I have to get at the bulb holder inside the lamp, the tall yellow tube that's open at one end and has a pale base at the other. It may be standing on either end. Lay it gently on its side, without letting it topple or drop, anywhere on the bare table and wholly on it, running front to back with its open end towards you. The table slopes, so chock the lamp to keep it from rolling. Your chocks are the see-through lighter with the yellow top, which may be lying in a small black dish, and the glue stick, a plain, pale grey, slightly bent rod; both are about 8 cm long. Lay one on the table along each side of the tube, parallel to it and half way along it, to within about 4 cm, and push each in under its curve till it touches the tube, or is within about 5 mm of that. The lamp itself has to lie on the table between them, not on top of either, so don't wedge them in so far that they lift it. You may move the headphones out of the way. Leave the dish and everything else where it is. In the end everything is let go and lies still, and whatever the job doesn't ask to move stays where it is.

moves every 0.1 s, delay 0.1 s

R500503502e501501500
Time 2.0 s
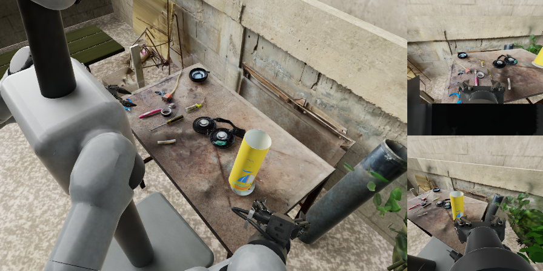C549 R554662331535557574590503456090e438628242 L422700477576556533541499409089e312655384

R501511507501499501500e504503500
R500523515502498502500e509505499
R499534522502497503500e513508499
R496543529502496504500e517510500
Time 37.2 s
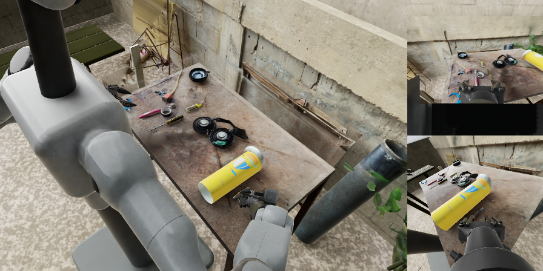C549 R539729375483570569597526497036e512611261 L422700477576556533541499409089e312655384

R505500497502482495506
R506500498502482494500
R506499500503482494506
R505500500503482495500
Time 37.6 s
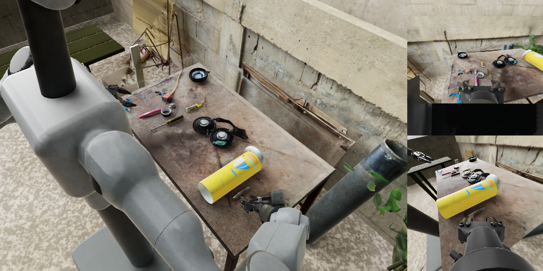C549 R539729373470569566595518523042e516612265 L422700477576556533541499409089e312655384

R504502499503482495505
R504503500503482494500
R503504501502486495500
R502505502501490497500
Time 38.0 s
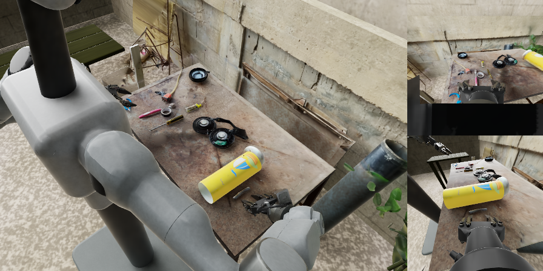C549 R540729373460569560588510547047e521614271 L422700477576556533541499409089e312655384

R500505501501491498500
R499505500501493498500
R499506500500495499500
R499506500500495499500
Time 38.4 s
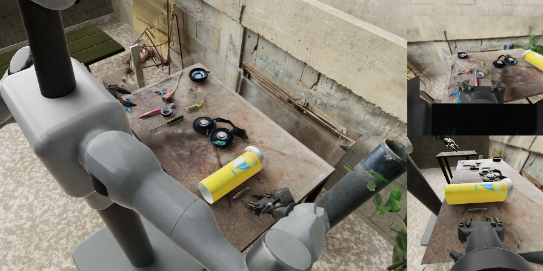C549 R541731373456569557582506557047e524615275 L422700477576556533541499409089e312655384

R499504501500496499500
R498503500
R498504500
R499504500
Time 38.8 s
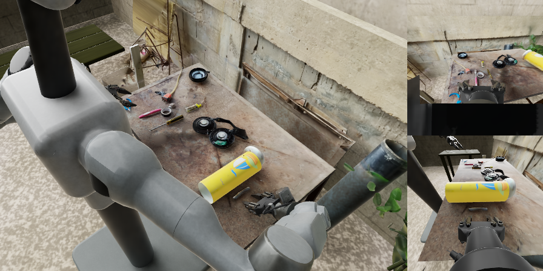C549 R541732373454570555580505560047e525615276 L422700477576556533541499409089e312655384

R499504500
R499504500
R498504500
R498504500
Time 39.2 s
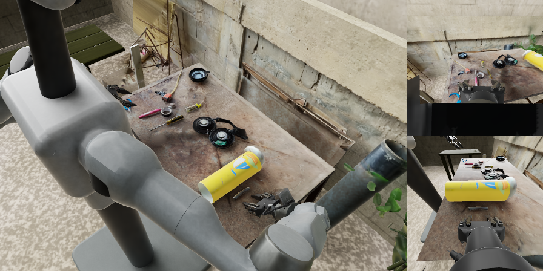C549 R541733373454570555580505560047e526615277 L422700477576556533541499409089e312655384

R498505499
R500500500
R500500500500500500500
R500500500
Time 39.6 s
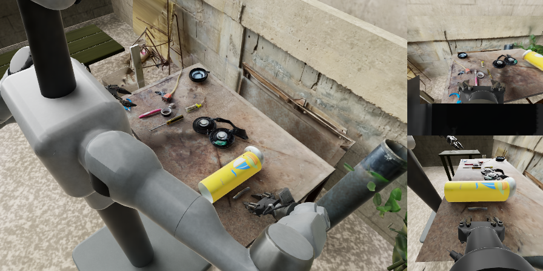C549 R541733374454569556580505560048e526615277 L422700477576556533541499409089e312655384

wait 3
R496499503
R492498506499500501500
R489498511
R489498515
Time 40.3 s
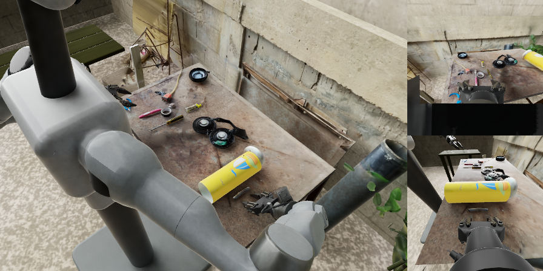C549 R539733375454570555580506560048e526615277 L422700477576556533541499409089e312655384

R488498517
R488498517
R488498516
R490498514
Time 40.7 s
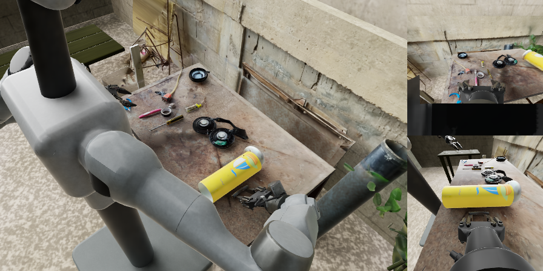C549 R535733380454570555580506559048e527616278 L422700477576556533541499409089e312655384

R491498512
R493498511
R496499507
R498499504
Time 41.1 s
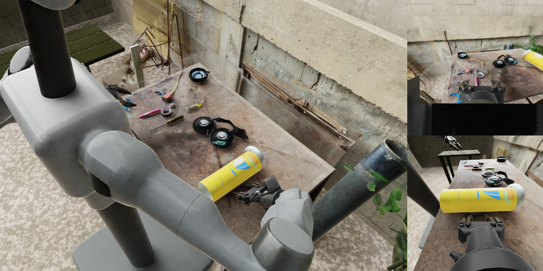C549 R532733384454570555580506560048e527616279 L422700477576556533541499409089e312655384

R508481491500499500505
R517464479500499500505
R526452476501501499511
R525450476502502499509
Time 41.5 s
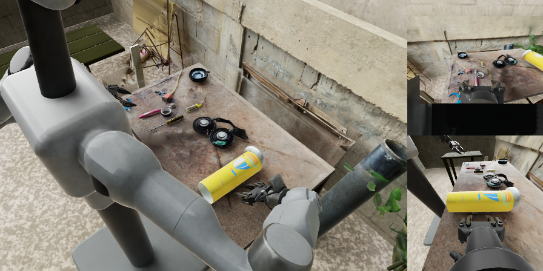C549 R534724378452570553579508561052e524614275 L422700477576556533541499409089e312655384

R516467488502502499506
R509486498
R500497502
R499498502
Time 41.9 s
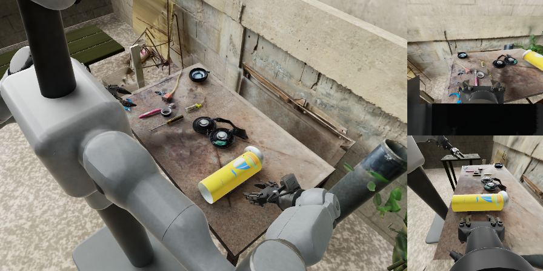C549 R540714374454569555580506560059e519612269 L422700477576556533541499409089e312655384

R500498501
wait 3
L500500501e499499502
L500500503e495496508
L500501507500501501500e491492517
L499502511e487488526
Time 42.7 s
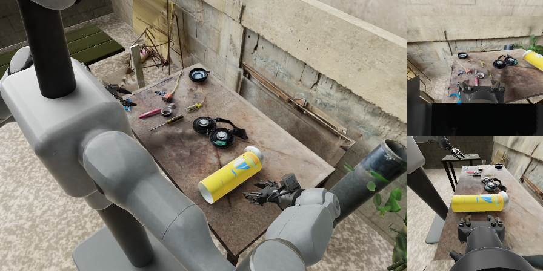C549 R540714374453569555580506560059e519612269 L423700478576556533540499409089e310654386

L499502515500502502500e485484534
L499503518499502502500e484480542
L502503523499502503500e485476550
L503504525499501504500e487472557
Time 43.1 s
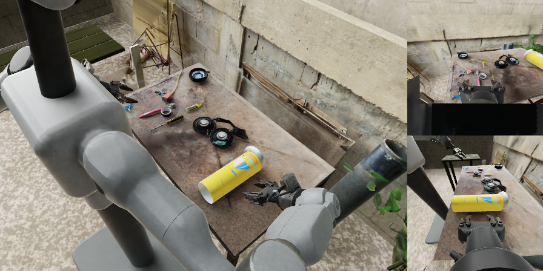C549 R540714374453569555580506560059e519612269 L423700484576558530538499408089e305647401

L507503527499501504500e491468562
L510504528498501504500e498466566
L515505530498501505500e505464570
L519506530498500505500e514463572
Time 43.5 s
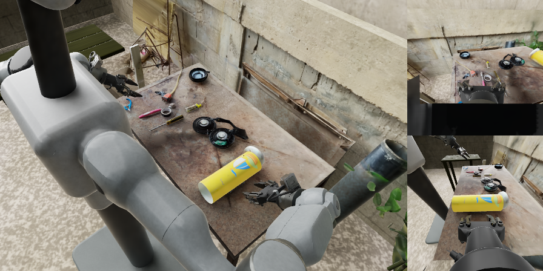C549 R540714374453569555580506560059e519612269 L427701495573562528537498407089e303634426

L525507529498500506500e522464572
L529509526497500506500e531465571
L534510523497499506500e540467568
L537513519497499507500e548471564
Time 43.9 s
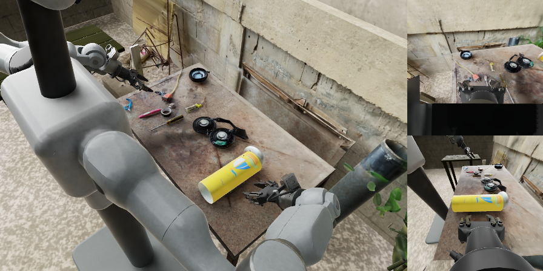C549 R540714374453569555580506560059e519612269 L438703506568569525538496408089e312620455

L541514513498499508500e555475558
L543516508498498508500e560479552
L545518499497499507500e563483545
L543519496498499507500e564486537
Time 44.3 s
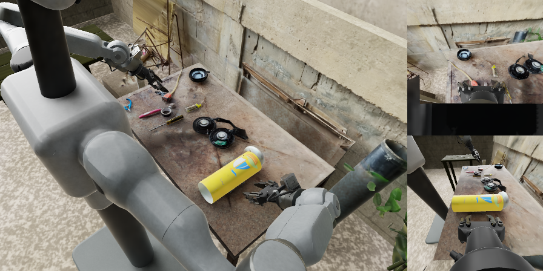C549 R540714374453569555580506560059e519612269 L455709509560576523541496409089e334610478

L541519491498498507500e564491530
L538520485498498508500e562495524
L535519483498499507500e558497517
L531517481498499506500e552499512
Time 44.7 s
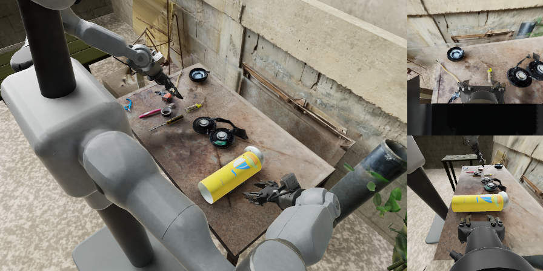C549 R540714374453569555580506560059e519612269 L472717505551583522543497410089e359606490

L525515483499499505500e544501508
L520512484499500504500e535502505
L514509488499500503500e525502502
L508506493e515501501
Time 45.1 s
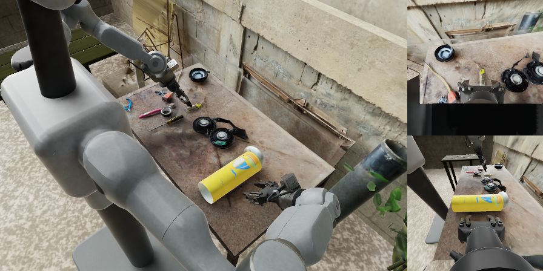C549 R540714374453569555580506560059e519612269 L481722498546587520544498410089e375606493

L503503498e507501500
hold
hold
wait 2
L501502500500499501484
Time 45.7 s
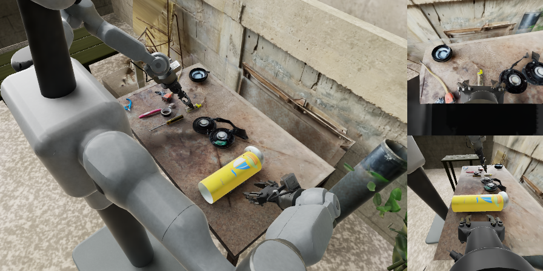C549 R540714374453569555580506560059e519612269 L482723497545587520544498410089e378606494

L503504500500499500484
L504505500500500500488
L503504501
L504503500500501500482
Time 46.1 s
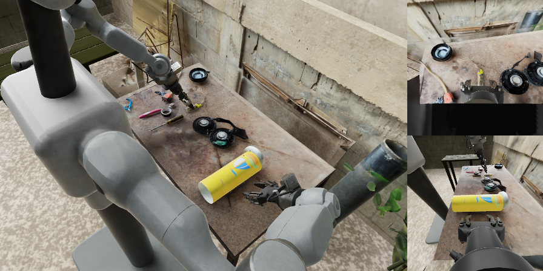C549 R540714374453569555580506560059e519612269 L483725497544587521545498411074e380607494

L504503500500500500483
L504504500500500500488
L503503500
L503503501500500499491
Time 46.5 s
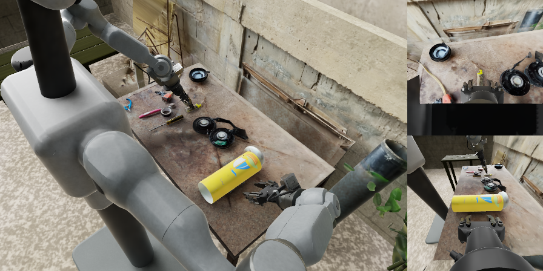C549 R540714374453569555580506560059e519612269 L484726497544587521545499411057e382607494

L504503501500500499492e508497500
L505504501500501500494e509497500
L503502502
L503502503
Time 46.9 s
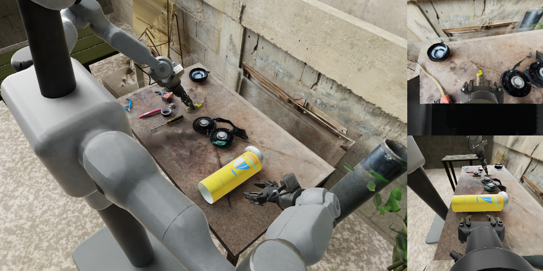C549 R540714374453569555580506560059e519612269 L485728497544587520545498411049e384607494

L504504501
L505504501
L504502501
L503502501
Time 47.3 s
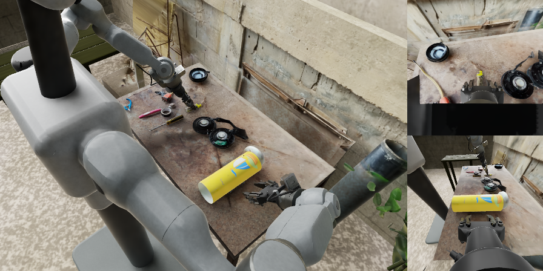C549 R540714374453569555580506560059e519612269 L486729498544587520545498411049e386608494

L503503500
L502503500
L502502500
L501502500
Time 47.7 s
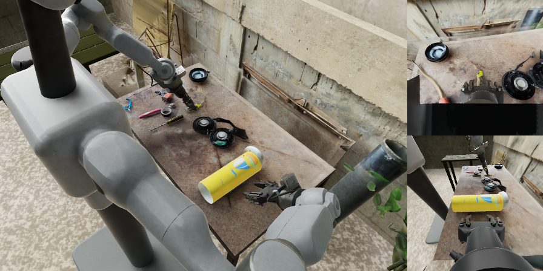C549 R540714374453569555580506560059e519612269 L487730498544587520545498411049e386608494

L501502500
L501503500
L501503500
L501503499
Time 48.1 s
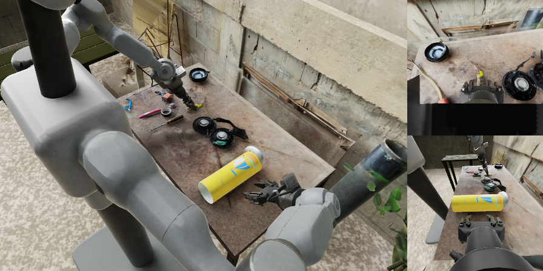C549 R540714374453569555580506560059e519612269 L487731498545587521545498411049e387609494

L500500500
L500500500
hold
L500499500
L499499500
L499500499500500500460
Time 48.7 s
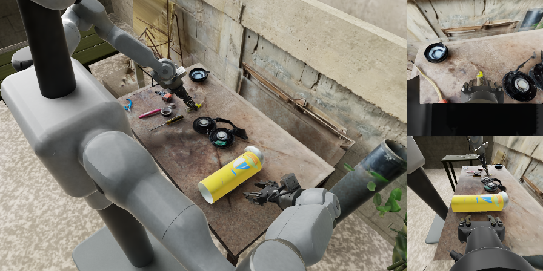C549 R540714374453569555580506560059e519612269 L488731499545587521545498411049e387609494

L500500499500500500460
L500500499500500500463
L500500500500500500479
L500500500500500500479
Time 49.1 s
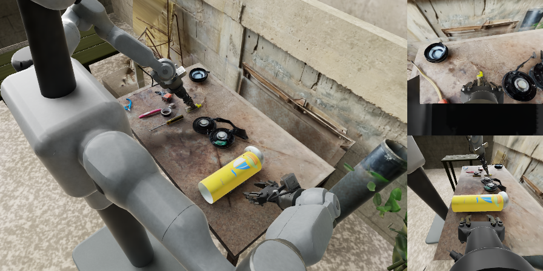C549 R540714374453569555580506560059e519612269 L488731498545587521545498411022e387609494

L500499500500500500479
L500489500
L500480500
L502473501
L502473500
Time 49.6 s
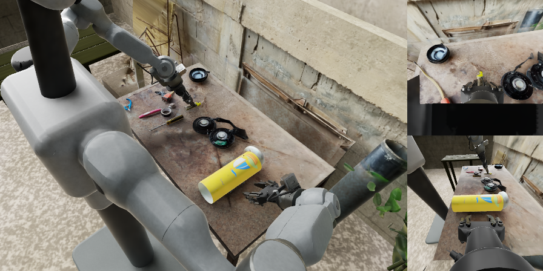C549 R540714374453569555580506560059e519612269 L487727498544587520545498411022e385607494

L502483500
L501493501
hold
hold
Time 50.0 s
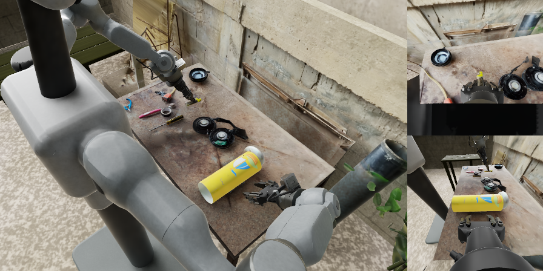C549 R540714374453569555580506560059e519612269 L488721498545587521545498410022e383604494

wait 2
L501492489499499499490
L503484479498498498490
L507474465497498497490
L508469458496498497490
L509474457496499497490
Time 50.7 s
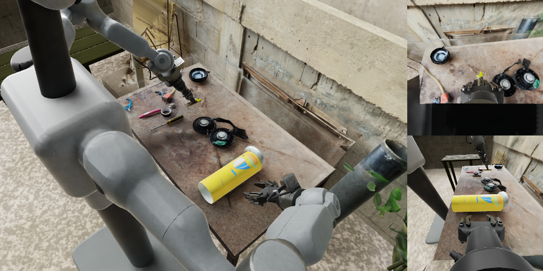C549 R540714374453569555580506560059e519612269 L488714489545587519548495412022e382603494

L508480462497499498490
L507485464498498498490
L507490477
L507495476498500499490
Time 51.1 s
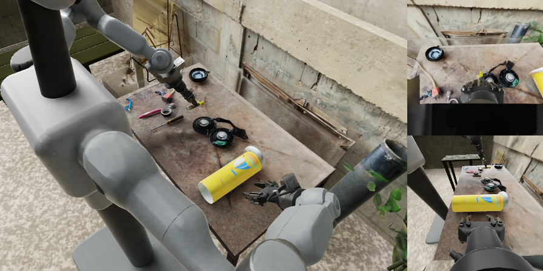C549 R540714374453569555580506560059e519612269 L491707475547586517550490414022e384601493

L508496471
L511495461498500499490
L506498475
L507500477499500499490
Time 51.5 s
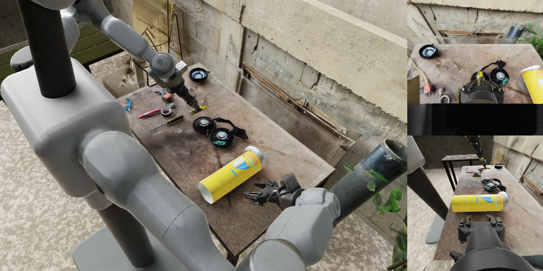C549 R540714374453569555580506560059e519612269 L494705464548586516551487415022e390601493

L509502471498498499490
L511502460497500499490
L506501476
L507501477499500499490
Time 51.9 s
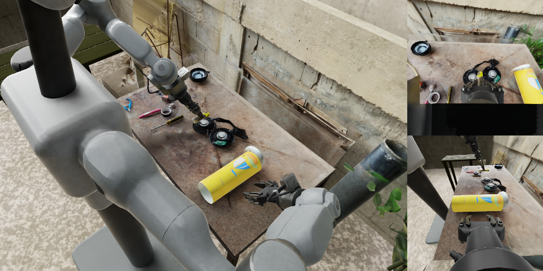C549 R540714374453569555580506560059e519612269 L498705453549586515552485416022e398602492

L509502471499498499490
L511503460498499499490
L506502475
L506501476498500499490
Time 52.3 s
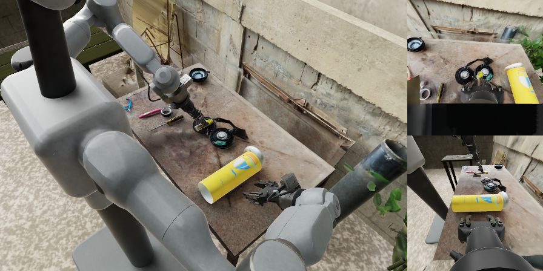C549 R540714374453569555580506560059e519612269 L501705443550585514553483417022e407604490

L509501471498499499490
L511502461498499499490
L507502476
L507504477498500499490
